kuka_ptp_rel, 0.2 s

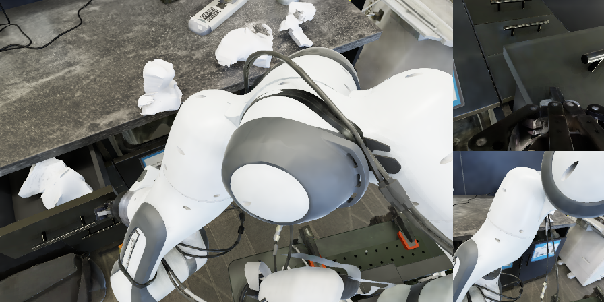R joints 46 60 18 -113 23 221 10, 381 575 -77, 45 54 -71, -36 84 41, 0. Camera 25 351 685, 51 -10 -85, -19 -98 0

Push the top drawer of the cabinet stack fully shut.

PTP_REL {A1 0.05, A2 2.93, A3 -1.36, A4 5.13, A5 -1.63, A6 0.39, A7 0.01}
GRIP(0.3)
